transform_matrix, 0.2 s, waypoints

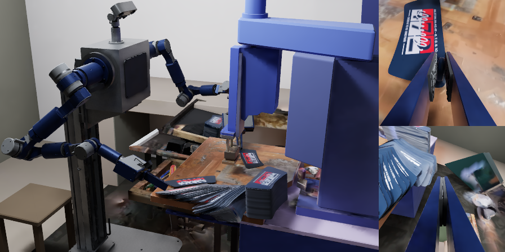R 385 -399 110, 92 -1 -39, 10 -96 27, 0. L 504 246 26, 27 -66 -70, -93 -37 -1, 9. Camera 949 -1676 846, -32 88 -34, 94 34 0
right matrix: 0.372 0.105 0.922 0.385 0.292 -0.956 -0.010 -0.399 0.881 0.273 -0.387 0.110; gripper: 0.000
left matrix: 0.256 -0.929 0.266 0.504 -0.655 -0.369 -0.660 0.246 0.711 -0.005 -0.703 0.026; gripper: 0.009

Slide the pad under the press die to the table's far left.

right matrix: 0.372 0.105 0.922 0.385 0.292 -0.956 -0.009 -0.399 0.881 0.273 -0.387 0.110
left matrix: 0.251 -0.933 0.259 0.510 -0.655 -0.360 -0.664 0.258 0.713 -0.003 -0.701 0.028; gripper: 0.000
